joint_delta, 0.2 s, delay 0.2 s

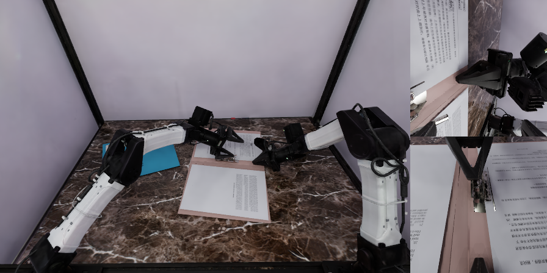R joints 13 124 68 -3 -52 -53, 415 -192 14, 17 83 -53, 98 -21 0, 0. L joints -39 153 134 -18 50 -60, 430 -106 82, -9 -91 -41, 1 -41 91, 81. Camera -185 2 657, 77 1 -64, 0 -100 -2

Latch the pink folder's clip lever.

R503517488481530500500 L495528524501503515499
